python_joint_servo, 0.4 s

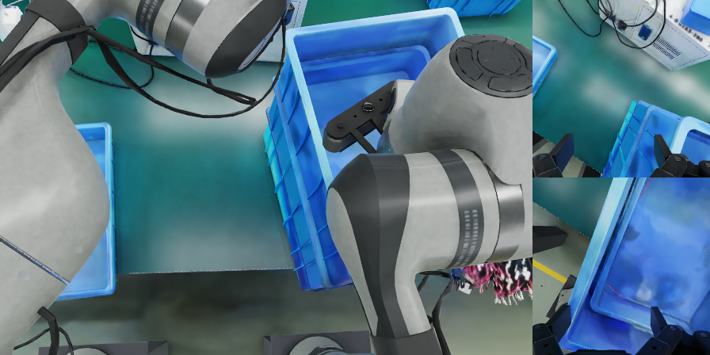R joints 9 -46 -6 -134 -7 83 -29, 279 -268 542, -7 -5 -100, 54 -84 1, 85. L joints -34 4 -1 -92 8 105 -71, 532 -81 542, 21 2 -98, 54 -84 10, 85. Camera 142 -46 1167, 28 -10 -96, -4 -100 9
right.servo_j([0.152, -0.796, -0.108, -2.344, -0.117, 1.457, -0.509])
right.gripper.move(0.085)
left.servo_j([-0.598, 0.078, -0.010, -1.613, 0.139, 1.838, -1.234])
left.gripper.move(0.085)

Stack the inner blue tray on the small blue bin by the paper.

right.servo_j([0.147, -0.775, -0.231, -2.318, -0.225, 1.459, -0.718])
left.servo_j([-0.668, 0.217, -0.048, -1.436, 0.210, 1.789, -1.453])
